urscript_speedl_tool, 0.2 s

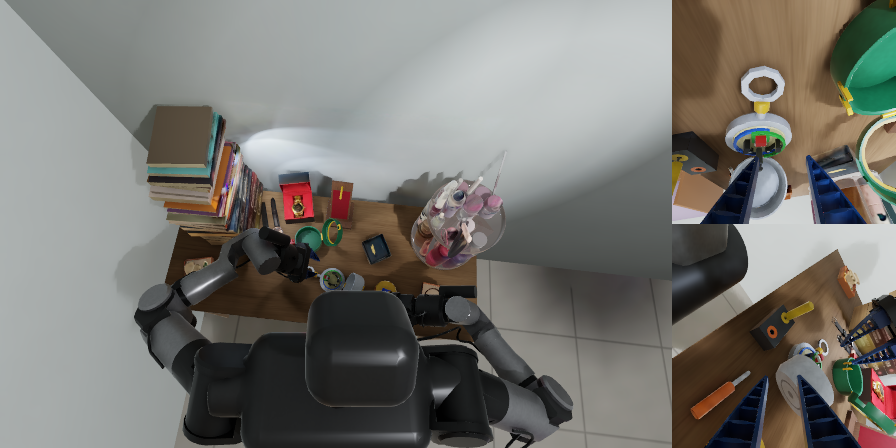R 127 1137 113, -82 57 8, -43 -71 56, 25. L -53 1158 242, 48 88 2, 17 -11 98, 39. Camera 1239, 1 95 32, 100 -1 0

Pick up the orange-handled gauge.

speedl(in_tool([-0.043, -0.085, -0.033, -0.37, 0.02, 1.47]), a=5) # right
rq_move(190) # right
speedl(in_tool([0.000, 0.000, 0.000, 0.00, 0.00, 0.00]), a=5) # left
rq_move(155) # left
